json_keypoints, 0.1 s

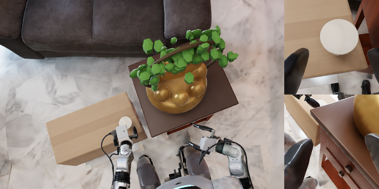R 197 -125 847, 65 64 -42, 76 -57 30, 66. L 323 153 689, 71 -6 -70, -9 -100 -1, 77. Camera 135 14 1859, 27 1 -96, -29 -95 -9
{"right": {"points": [119.8, -201.5, 897.4, 164.4, -100.2, 834.1, 230.3, -149.8, 860.1]}, "left": {"points": [237.8, 160.4, 773.1, 319.0, 105.0, 688.9, 327.6, 201.5, 689.4]}}

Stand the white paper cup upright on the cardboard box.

{"right": {"points": [119.8, -201.6, 897.4, 164.4, -100.2, 834.1, 230.2, -149.7, 860.1]}, "left": {"points": [212.1, 164.3, 794.2, 298.2, 107.1, 716.0, 306.8, 204.7, 715.5]}}
